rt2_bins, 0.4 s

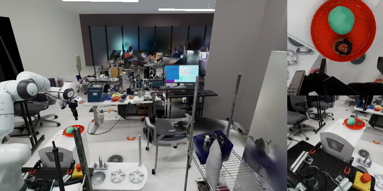R 662 -23 138, 4 1 -100, 81 59 4, 88. Camera -531 -693 799, 94 4 -34, 5 -100 0

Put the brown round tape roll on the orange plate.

0 129 128 127 129 127 127 0
